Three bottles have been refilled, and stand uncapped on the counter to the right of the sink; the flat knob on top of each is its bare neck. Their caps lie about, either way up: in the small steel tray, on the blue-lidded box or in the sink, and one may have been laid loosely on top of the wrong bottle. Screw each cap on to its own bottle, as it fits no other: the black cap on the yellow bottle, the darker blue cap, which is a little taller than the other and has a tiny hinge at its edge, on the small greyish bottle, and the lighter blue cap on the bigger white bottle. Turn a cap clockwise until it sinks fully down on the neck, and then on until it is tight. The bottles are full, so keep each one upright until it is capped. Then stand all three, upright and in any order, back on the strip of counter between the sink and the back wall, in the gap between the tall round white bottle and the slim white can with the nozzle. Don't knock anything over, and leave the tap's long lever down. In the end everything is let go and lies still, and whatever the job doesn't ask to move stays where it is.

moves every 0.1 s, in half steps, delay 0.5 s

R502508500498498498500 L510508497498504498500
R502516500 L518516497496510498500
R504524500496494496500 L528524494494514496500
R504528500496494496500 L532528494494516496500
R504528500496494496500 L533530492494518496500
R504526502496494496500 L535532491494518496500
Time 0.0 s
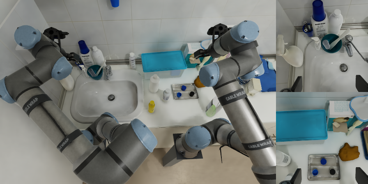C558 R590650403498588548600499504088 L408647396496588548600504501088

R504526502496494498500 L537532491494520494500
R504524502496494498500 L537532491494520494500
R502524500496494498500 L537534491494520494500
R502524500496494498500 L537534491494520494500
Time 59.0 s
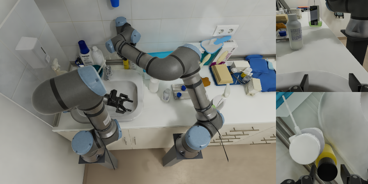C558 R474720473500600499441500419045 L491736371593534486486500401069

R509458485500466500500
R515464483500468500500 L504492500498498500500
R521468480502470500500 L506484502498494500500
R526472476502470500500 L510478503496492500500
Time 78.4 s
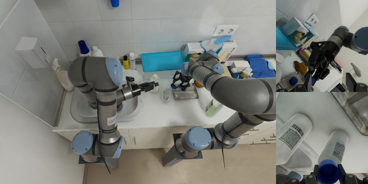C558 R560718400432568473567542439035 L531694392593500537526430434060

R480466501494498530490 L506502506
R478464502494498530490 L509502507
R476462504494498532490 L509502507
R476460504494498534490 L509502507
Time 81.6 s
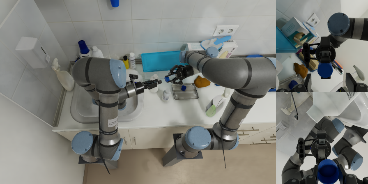C558 R546696400407504463529570435035 L536694397593500537526429434060

R498494502
R498496502
hold
hold
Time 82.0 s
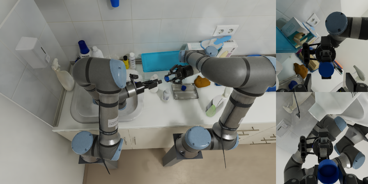C558 R545695400407502463527570434035 L536694397593500537526429434060

hold
hold
L508500503
L517500507
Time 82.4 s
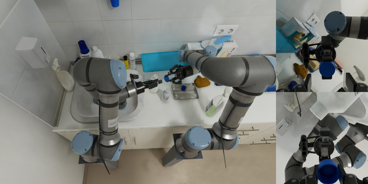C558 R545695400407501463526571434035 L537694397593500537526429434060

L523500510
L527500512
L529500512
L527500510
L523500508
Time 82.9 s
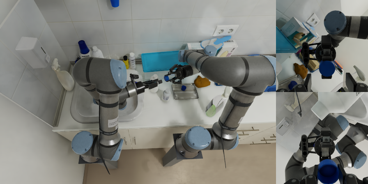C558 R544695401407501463526571434035 L537694397593500537526429434060

L521500509
L519500509
L519500507
L517500507
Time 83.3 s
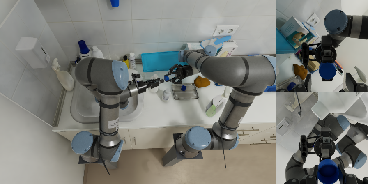C558 R544695401407501463526571434035 L540694399593500537526429434060

L517500507
L514502505
L514502505
L512500505
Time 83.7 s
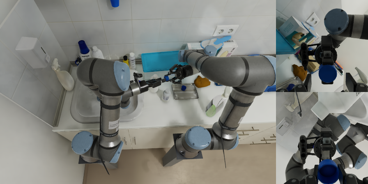C558 R544695401407501463526571434035 L543694400593500537526429434060

L510500503
L510500503
L508500503
L508500503
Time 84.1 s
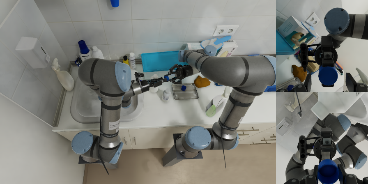C558 R544695401407501463526571434035 L544695400593500537526429434060

L508500503
L508500503
L508500503
L508500503
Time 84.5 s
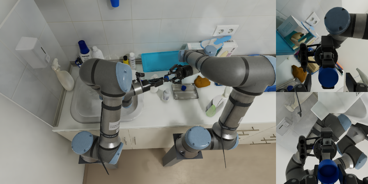C558 R544695401407501463526571434035 L546695401593500537526429434060

L508500503
L508500503
L506500504
L504500502
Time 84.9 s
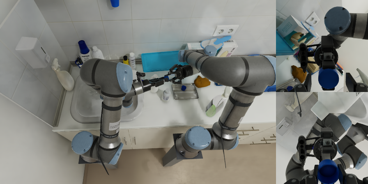C558 R544695401407501463526571434035 L547695401593500537526429434060

hold
L502500500500498500460
L502500500500498500460
L502500500500500500460
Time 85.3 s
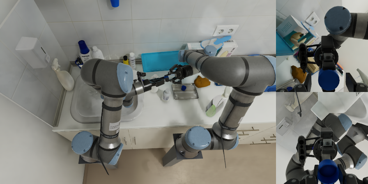C558 R544695400407501463526571434035 L548695401593500537526429434060

hold
L500500500500500500460
L500500500500500500464
L500500500500500500464
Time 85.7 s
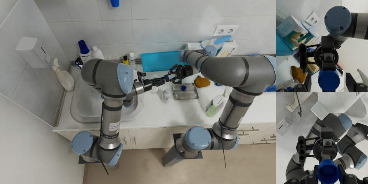C558 R544695400407501463526571434035 L548695402593500537526429434060

R500500500500500502525 L500500500500500500464
R500500500500500502525
R500500500500500502525
R500500502500500500525
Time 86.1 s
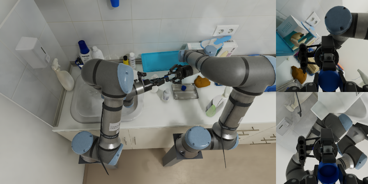C558 R545695400407501463526571434035 L548695402593500537527429434035

R500502502500498500519
hold
hold
hold
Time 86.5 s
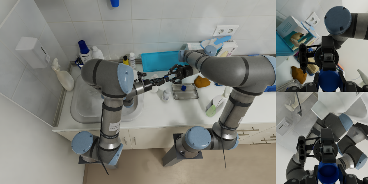C558 R545694400407500463526571434041 L548695402593500537527429434035

hold
hold
hold
hold
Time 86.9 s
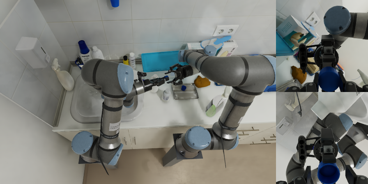C558 R545695401407500463526571434060 L548695402593500537527429434035

hold
R510498503500502496500 L488502503498500502490
R523498506502502494500 L476502504496502504490
R531498510503502492500 L468504504494502506490
R528500506507502483500 L463502511493504511490
R522500502510504475500 L461504515489504515490
R514500499512504467500 L459506521487506519490
R508500497510504473500 L467504518489504515490
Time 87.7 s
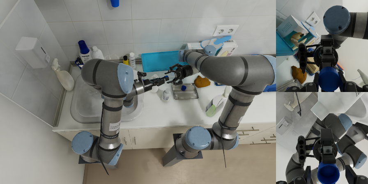C558 R545695401407501463527571435060 L548695402593501537527429435035

R504500496512506469500 L469504520487506519490
R500500494514506465500 L470504522485506521490
R500500494516506465500 L471504522484508523490
R495502492519508457506 L468506524480510528490
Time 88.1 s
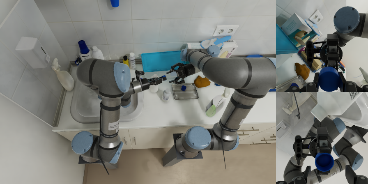C558 R548695402407509464532570436060 L543696403593507536529428437035

R493502490521510452506 L466506525476510532490
R493502492517508461506 L473504518482508525490
R491504493521510458508 L473504518480510528490
R489508493523512456500 L473504518478510530490
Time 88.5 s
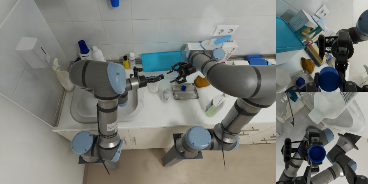C558 R548695401409523466540569439060 L539697406593517533534427441035

R487512491527514452500 L471504522476512534490
R485514491530516448500 L471504522473512538490
R483518491532518446500 L473504520473512542490
R483520491534520445500 L475504518475510544490
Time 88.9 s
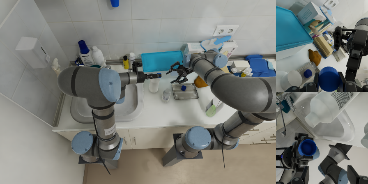C558 R548695400414542471550565443067 L536698409591530527541426446035

R481522493536520447500 L479502516477510546490
R481522493538520447500 L481502511479508546490
R479524493540520449505 L485502511481508547490
R479524493541520451506 L487502509483506549490
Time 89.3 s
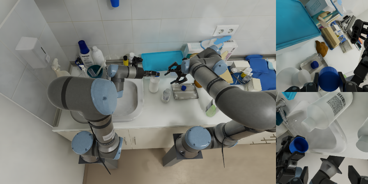C558 R546697399423561481561560448068 L533699413587546519549427452035

R478526496543522451506 L490502507486506551490
R478526496543522453506 L494502506488504551490
R476528498543522453500 L496502504490504551490
R474528498543522453500 L498502504490502553490
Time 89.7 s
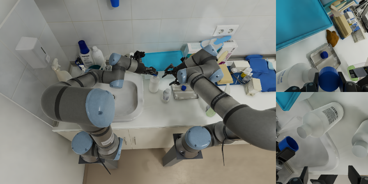C558 R544700398439579497570552451068 L530699415577563511561433457035

R474530500543520451500 L500504504492502553490
R472530502543520451500 L502502502494500553490
R478524502533516464500 L504502502497500540490
R478524504531514464505 L504502502499500538490
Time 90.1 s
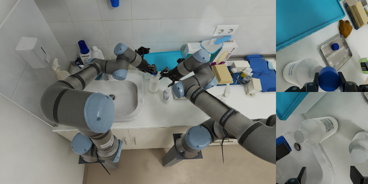C558 R541703397457589516576545453074 L529700416562578505573445459035

R478526504531514464505 L504502502499500538490
R482522503526512468505 L504500500498500532490
R480526505526514466506 L504500500498500534490
R478526508526514464500 L504500500499500536490
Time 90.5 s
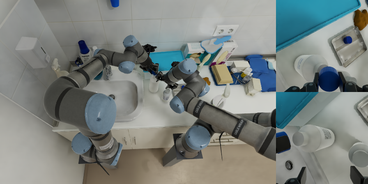C558 R538707397478592534581536454074 L529701416544590502583460460035

R480526507524512468500 L504502500498500532490
R476528508524512466500 L504502502498500534490
R475528510526512466500 L504502502498502534490
R475526510524512466500 L504502502498502532490
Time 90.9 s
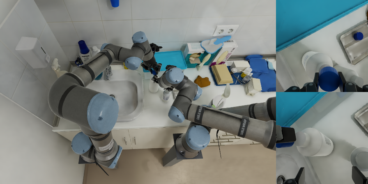C558 R535710398493589545583531453079 L529701417531595501588472461035

R473528512524514466500 L504500500498502528490
R473528512524514464500 L504500500500500526490
R473528514524514466500 L504500500500500522490
R479522512518510473500 L504500500499500518490
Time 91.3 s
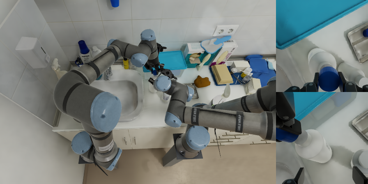C558 R533713398508584554584523451080 L530701417517599501591485461035

R479522512518510475505 L502500500499500512490
R479520510516508477505 L502500500500500506490
R481520509516508477505
R481520509514508477505
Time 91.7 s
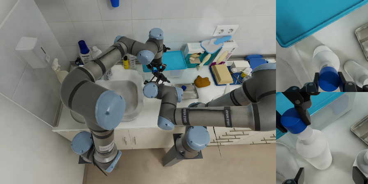C558 R530717400523576561584516448080 L530701417505600500592495461035

R483518509513508479500
R485516509513508481500
R484514507511506483500
R486514507511506483500
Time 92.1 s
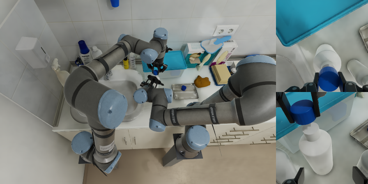C558 R527719401533568565583511445084 L530701417500600500592500461035

R488512507511506485500
R488512507509504485500
R490510505509504487500
R490510505507504487500
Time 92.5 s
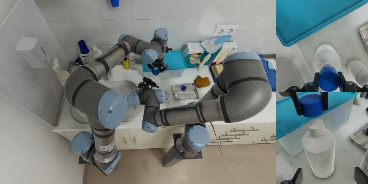C558 R525721402541562567582507443085 L531701417500600500592500461035

R492508505507504489500
R492508505505504492500
R494506502506502494500
R494506502504502494500
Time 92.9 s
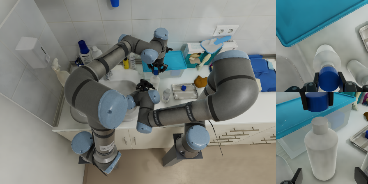C558 R523723403546556569581505441085 L531701417500600500592500461035

R494506502504502494500
R494506502504502494500
R494504502504502494500
R494504502506502494500
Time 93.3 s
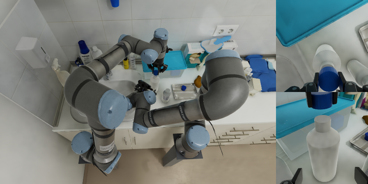C558 R522724404550552569580503440085 L531701417500600500592500461035

R496504502506502494500
R496504502506502494500
R496506502504502494500
R496506502504502494500
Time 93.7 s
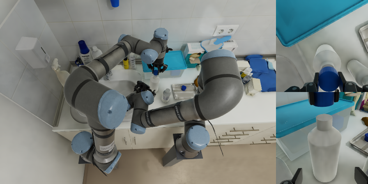C558 R522725404551550570580502440085 L531701417500600500592500461035

R494506502504502494500
R494504502504502494500
R496504502
hold
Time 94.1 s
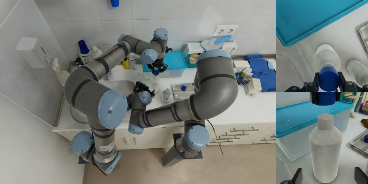C558 R521725404553547570579501439085 L530701417500600500592500461035

hold
hold
hold
hold
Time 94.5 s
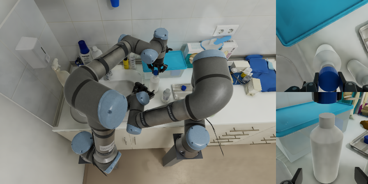C558 R521726404555545571579500438085 L530701417500600500592500461035

hold
hold
R507504510
R513510517
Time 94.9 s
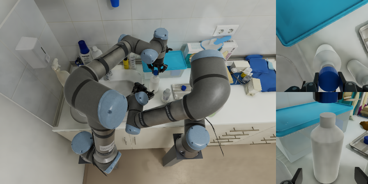C558 R520726405556544571579500438085 L530701417500600500592500461035

R520514525
R526520530
R528522532
R530522534
R530522534
R528520530
R526520528
R524518526
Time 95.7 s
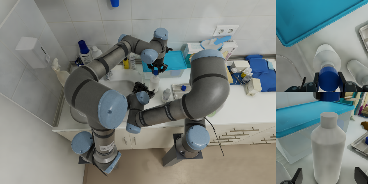C558 R522728408555544571579500438085 L530701417500600500592500461035

R522516525
R522516523
R520514521
R519514519
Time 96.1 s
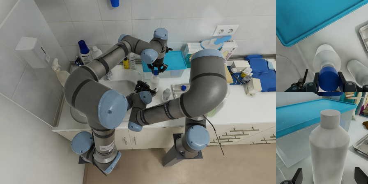C558 R526730411555544571579500438085 L531701417500600500592500461035

R517512517
R515510515
R513510513
R513508513
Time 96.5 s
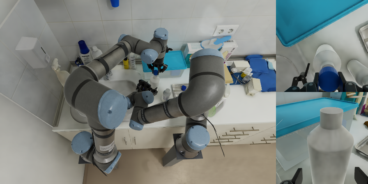C558 R528732414555544571579500438085 L531701417500600500592500461035

R513508511
R511508509
R511508509
R509506507
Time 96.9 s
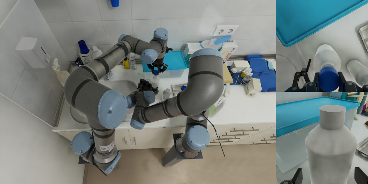C558 R529733416555544571579500438085 L531701417500600500592500461035

R509506507
R508506505
R508506505
R508504505
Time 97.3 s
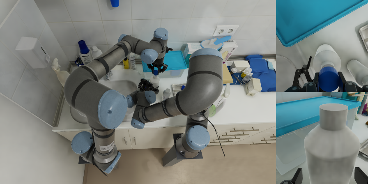C558 R531734418555544571579500438085 L531701417500600500592500461035

R508504505
R508504505
R508504505
R508506505
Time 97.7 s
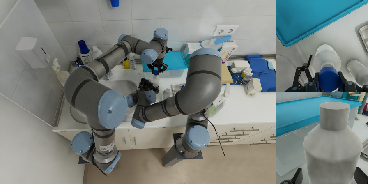C558 R531735419555544571579500438085 L531701417500600500592500461035

R508506505
R506506506
R506504506
R504502504
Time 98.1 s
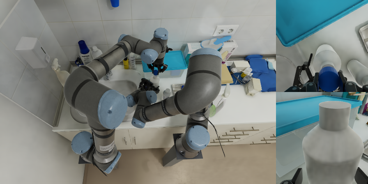C558 R532735419555544571579500438085 L531701417500600500592500461035

R504502502
R504502500
hold
hold
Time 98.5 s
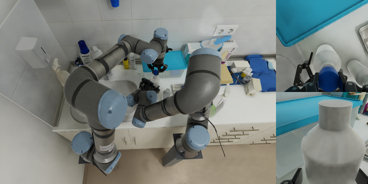C558 R532736420555544571579500438085 L531701417500600500592500461035

hold
R502500500500500500460
R500500502500500500460
R500500502500500500460
hold
R500500500500500500460
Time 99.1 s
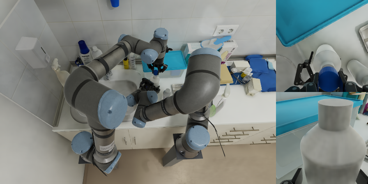C558 R533736420556544571579500438085 L531701417500600500592500461035

R500500500500500500460
R500500500500500500460
R500500500500500500460 L500506500
L500512498
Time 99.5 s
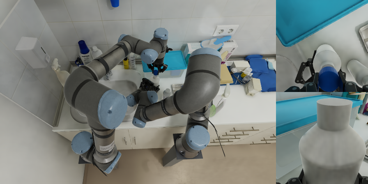C558 R533736420556544571579500438069 L531701417500600500592500461035

L500514498
L500518498
L500518498
L500518500
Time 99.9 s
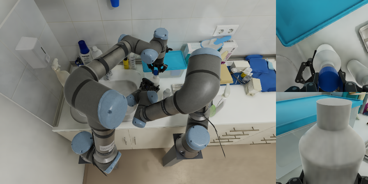C558 R533736420556544571579500438069 L531702417500600500592500461035

L500516500
L500516500
L500514500
L500514500
L500512500
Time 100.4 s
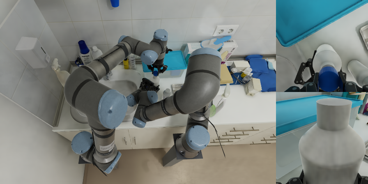C558 R533736420556544571579500438069 L530704417500600500592500461035

L500510500
L500510500
L500510500
L500510500
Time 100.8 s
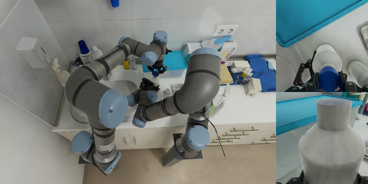C558 R533736420556544571579500438069 L530705417500600500592500461035

L500508500
L500508500
L500508500
L500508500
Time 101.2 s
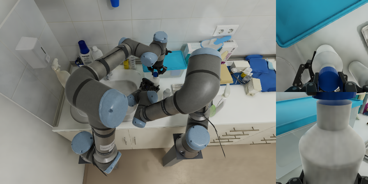C558 R533736420556544571579500438069 L530706417500600500592500461035

L500510500
L500510500
L500510500
L500506500
